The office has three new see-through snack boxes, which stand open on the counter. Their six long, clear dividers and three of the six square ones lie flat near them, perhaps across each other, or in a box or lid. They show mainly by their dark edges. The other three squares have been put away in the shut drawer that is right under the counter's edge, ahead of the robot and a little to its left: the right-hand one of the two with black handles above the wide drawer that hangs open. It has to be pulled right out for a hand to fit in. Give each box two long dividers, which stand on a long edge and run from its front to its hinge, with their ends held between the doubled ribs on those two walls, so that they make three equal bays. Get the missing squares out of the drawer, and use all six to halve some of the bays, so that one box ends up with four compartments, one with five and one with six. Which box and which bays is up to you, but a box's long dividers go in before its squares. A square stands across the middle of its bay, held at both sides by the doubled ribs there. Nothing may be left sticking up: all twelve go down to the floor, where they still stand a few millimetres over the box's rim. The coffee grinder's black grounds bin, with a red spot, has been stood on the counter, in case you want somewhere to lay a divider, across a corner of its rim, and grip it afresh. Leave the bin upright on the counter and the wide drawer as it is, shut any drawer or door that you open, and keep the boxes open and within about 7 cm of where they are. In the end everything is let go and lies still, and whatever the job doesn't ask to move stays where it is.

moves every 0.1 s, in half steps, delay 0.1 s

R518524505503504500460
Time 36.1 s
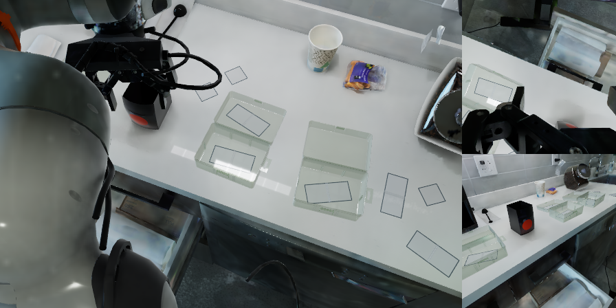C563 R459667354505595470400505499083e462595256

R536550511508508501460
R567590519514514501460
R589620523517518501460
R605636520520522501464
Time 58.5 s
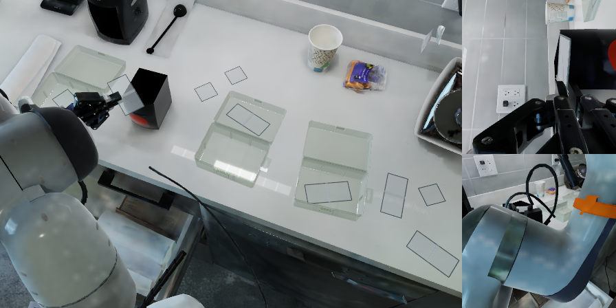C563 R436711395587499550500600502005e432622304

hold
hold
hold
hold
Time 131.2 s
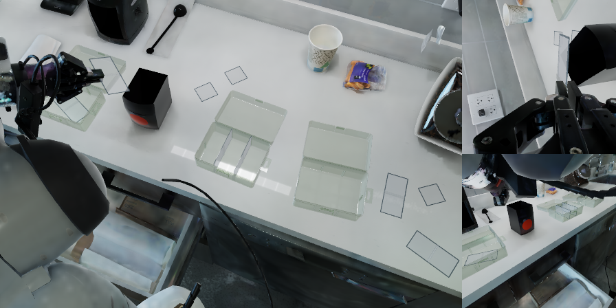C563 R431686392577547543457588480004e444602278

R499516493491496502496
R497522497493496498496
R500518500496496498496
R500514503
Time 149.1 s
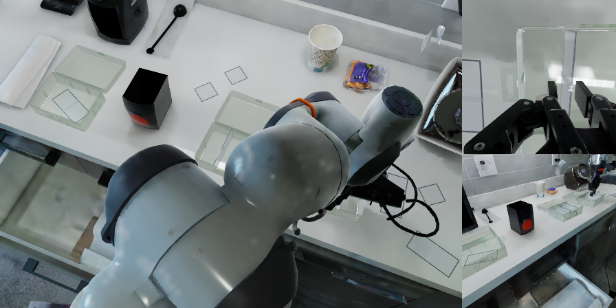C563 R568732344498600498404499528022e492604276

R495450494
R516440497500502500540
R538436498502504499540
R585456497502506499540
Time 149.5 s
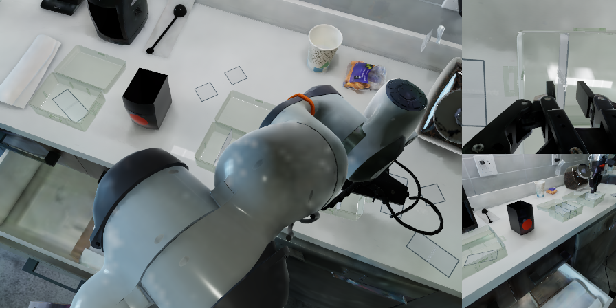C563 R568725343499600498404499528034e491603275

R623480498502508499534
R650506499502508499526
R667532502503506500517
R643566508501502502509
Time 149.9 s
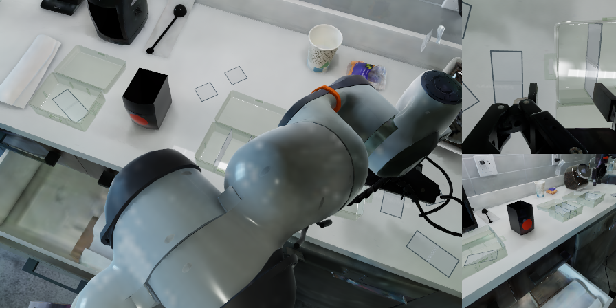C563 R585719341502600499406502534067e495606276

R614590512
R575590516501498504500
R553580520
R538552520
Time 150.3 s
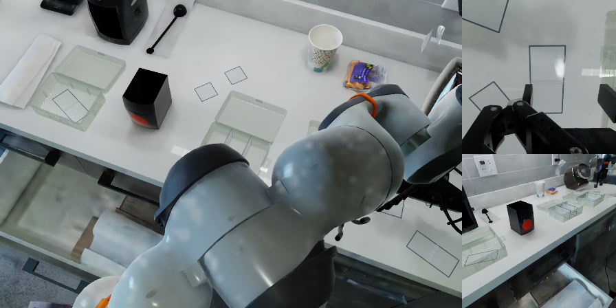C563 R596729340500600497407501536068e505613280

R530532519
R526520514506498498500
R522516513506498498500
R521516511
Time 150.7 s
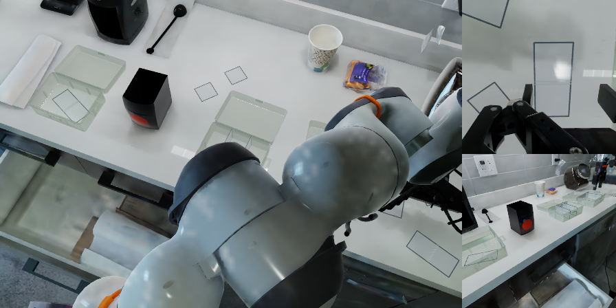C563 R598731341500600497407501536068e508615282

R518518511
R516518510
R511514506
R505508506
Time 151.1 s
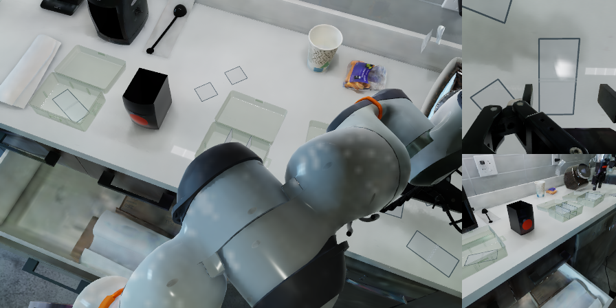C563 R600733342501600499406501535068e508616282

R502502506
R497498505
R495496504
R496496501
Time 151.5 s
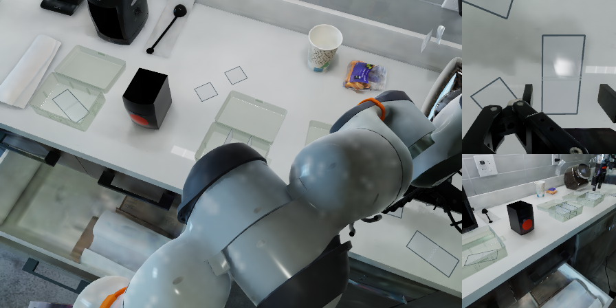C563 R601734342501600500406501535068e509617283

R496498498
R497498497
R497498497
R497498497
R496498498
R496498498
R496522498
R496546495
R497560497
R499566498
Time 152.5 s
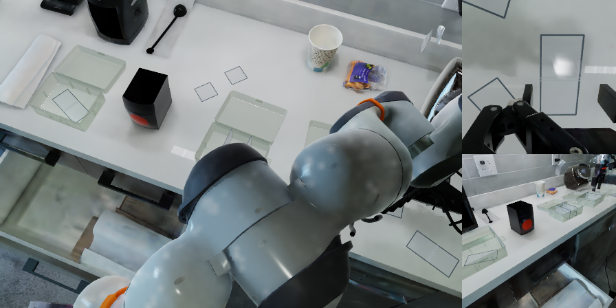C563 R600736342500600500406500535068e510618283

R500556500
R500542500
R500524500
R500512500
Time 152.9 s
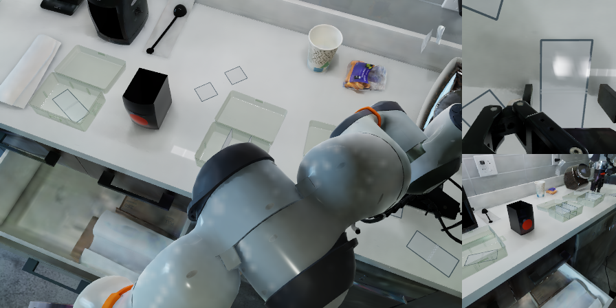C563 R600743342500600499406500535068e512620284

R500508500
R500506500
R499506498
R499506498
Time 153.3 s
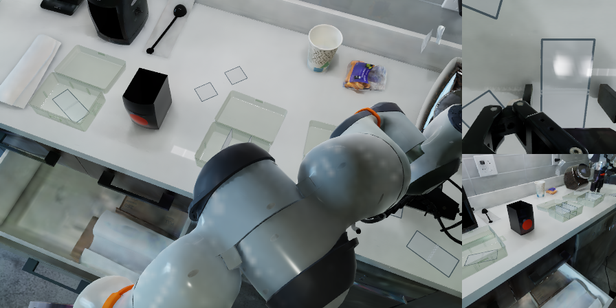C563 R600744342500600500406501535068e512620285

R499504498
hold
R500500500500498500460
R500500500500498500460
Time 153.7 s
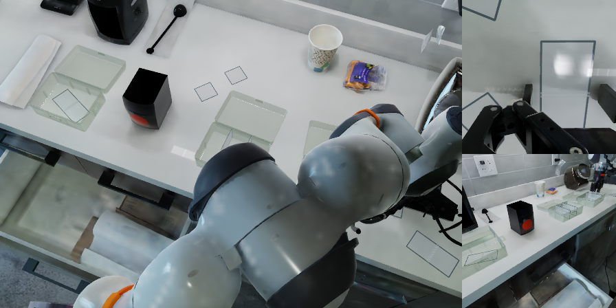C563 R600744342501600500406501535065e512620285

R502500499500498500460
R502504496498498501460
R500508494498498501460
R500508494498500501460
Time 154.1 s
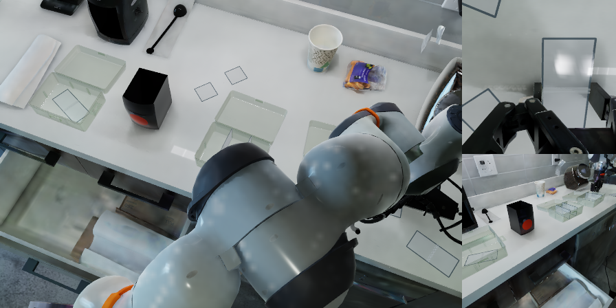C563 R600743343501600500406501534050e512620284

R500508497498500501460
R500508497
R500508497
R500508497
R500508497
R500508497
R500508497
R500508497
R500508497
R500508497
R500508497
R500508497
R500508497
R500508497
R500508497
R500508497
R500508497
R500508497
R497476497
R496446498
R479398503498494501490
R461350510498490501490
R439312519498486501490
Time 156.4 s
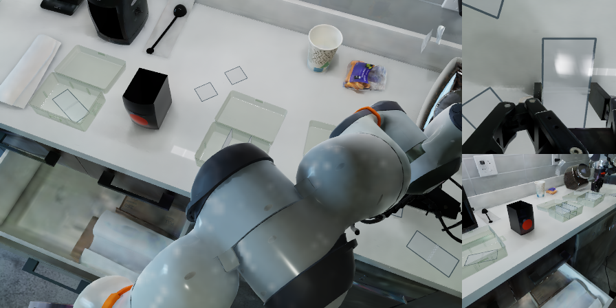C563 R599738343500600500405500533050e509617283

R421296522499484498490
R398306526499482498490
R378326525496480498490
R351368527496478498490
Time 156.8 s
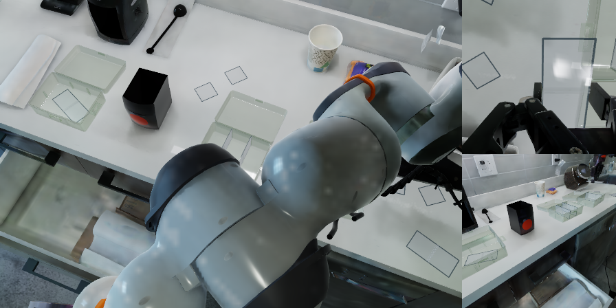C563 R589712349500600502403499525050e499608278

R335400530496476498490
R322436531495474497490
R315458529495476497490
R314472527496478495490
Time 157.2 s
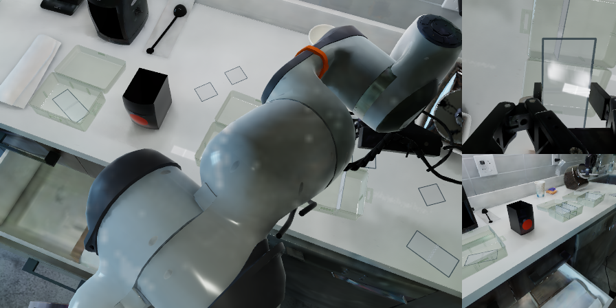C563 R565702358499600501401499510050e486602274

R317476528496480495490
R321476529498480494490
R325476534500482494490
R328476537502482493490
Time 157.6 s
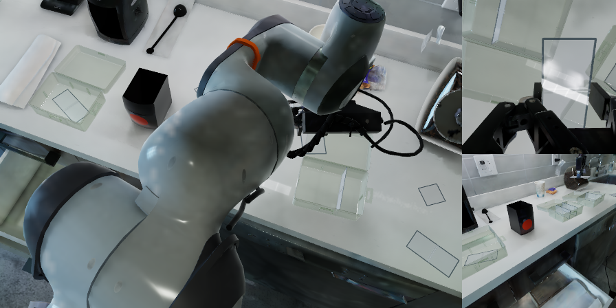C563 R538702365498600498400498496050e476599271

R330478540505484493490
R330478543506484495490
R330478543505484496490
R331478544505484496490
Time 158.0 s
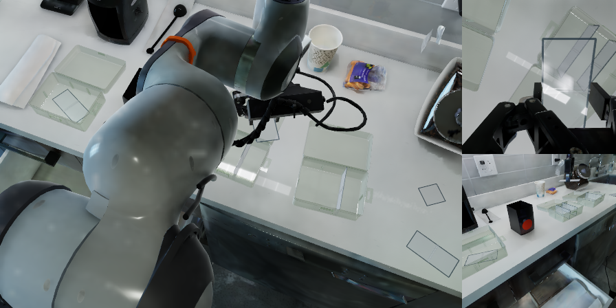C563 R512702373499600498401499483050e469597269

R333478546505484496490
R334478547506482498490
R334478547506482498490
R334478550506484498490
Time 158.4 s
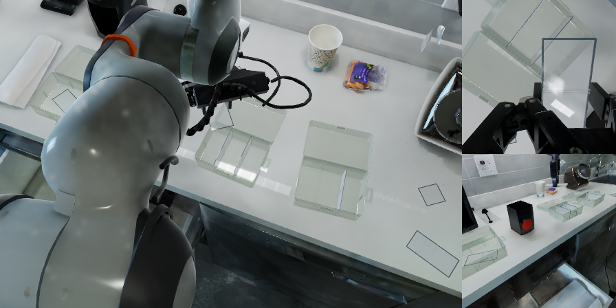C563 R486702380500600498404499471050e465597269

R335478554506484498490
R336480561504484499490
R337484569504482499490
R347496571503482497490
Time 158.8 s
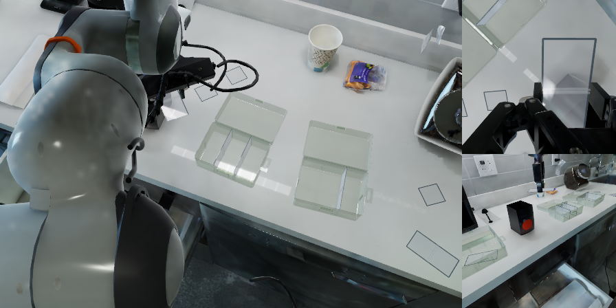C563 R460701386500600499409499459050e463598272

R354504570503484497490
R384518562502488499490
R413528552502492499490
R453532541
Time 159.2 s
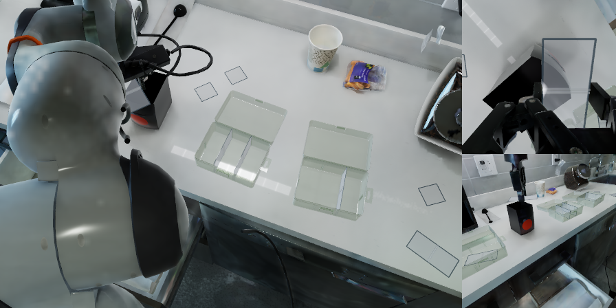C563 R440705392500600499413499450050e463600280

R480534531
R493522525503504497490
R496510520505506496490
R496502517505506496490
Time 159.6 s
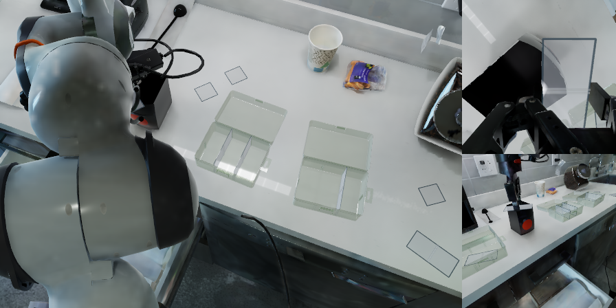C563 R437712394499600498414498449050e465602286

R498496515506506495490
R498494513506504495490
R498494510503504495490
R498492510503504495490
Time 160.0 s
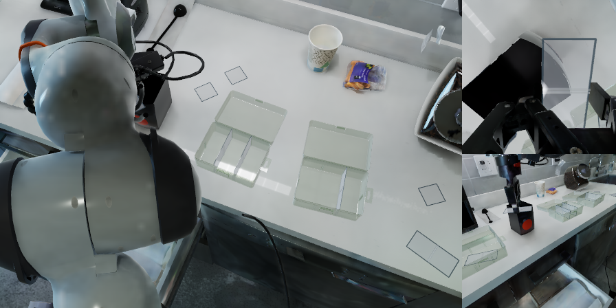C563 R437713395498600498414498449050e466603287

R497492508503504495490
R497492508503504495490
R497492508503506495490
R497492508503506495490
R498492507505506496490
R498492507503504497490
R501492507
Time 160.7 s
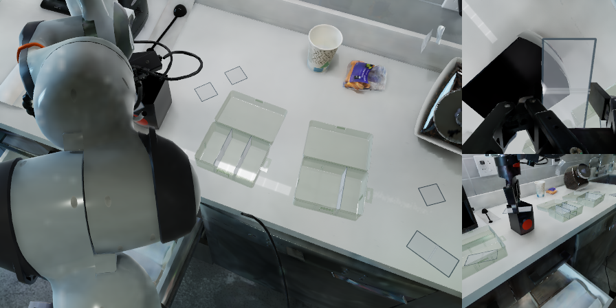C563 R437713395500600499413499450050e465603287

R504492505
R504492505
R503494503
R503496500
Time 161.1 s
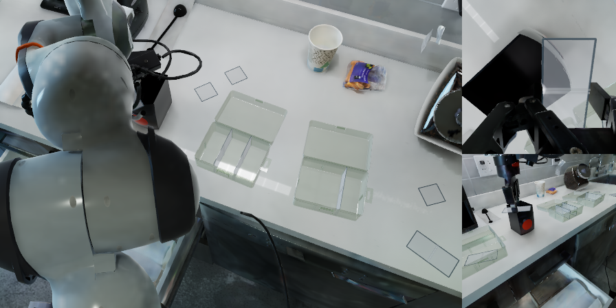C563 R437712396500600500413500451050e465603287

hold
hold
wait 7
R500498497500500500514
R500498497500500500513
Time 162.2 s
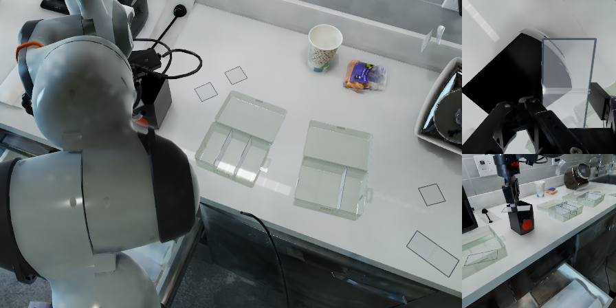C563 R437712396500600500413500451050e465603287

R500498497500500500513
R500498497500500500507
hold
hold
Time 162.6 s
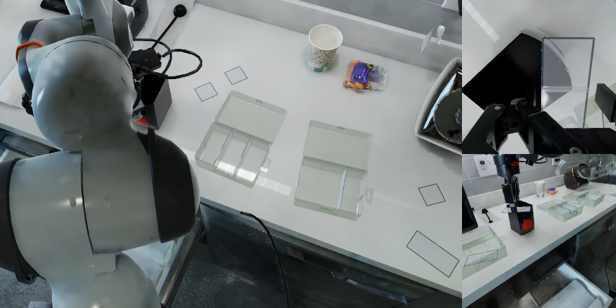C563 R437712396500600500413501451064e465603287

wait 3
R499502496
R499502496
R496478495505500490467
R493456492508500482467
R484456488523500459470
R477466480534502441479
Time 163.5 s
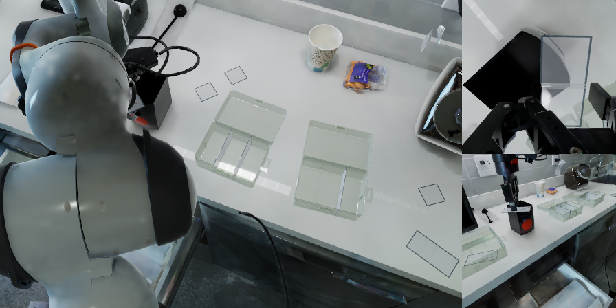C563 R437708397507600504414508450042e463602284

R468482475542502429488
R462492472546500425500
R466498477548500424500
R470498481549502425500
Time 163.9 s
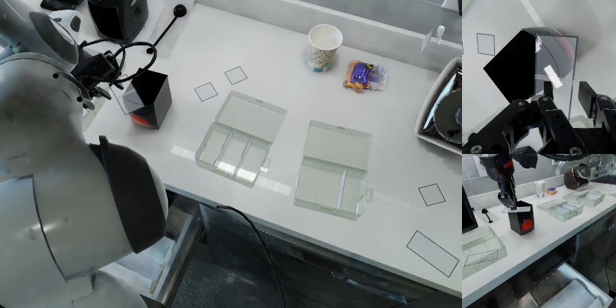C563 R432706392545586524426551456030e457601280

R476504491549502428500
R476514503548500431500
R479530513547500429500
R482544519547500429500
